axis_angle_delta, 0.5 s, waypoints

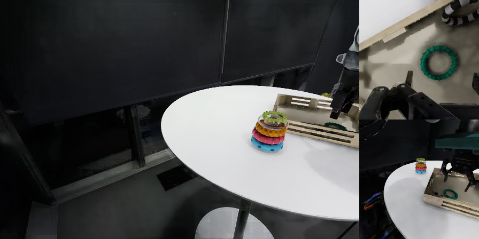R 479 -210 59, -1 -1 -100, 0 100 -1, 81. Camera 284 561 360, 77 -43 -47, -51 -86 -4

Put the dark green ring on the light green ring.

position: -0.4 0.1 -4.5; rotation: 0.79 -0.54 0.30 0.6; gripper: 8.1
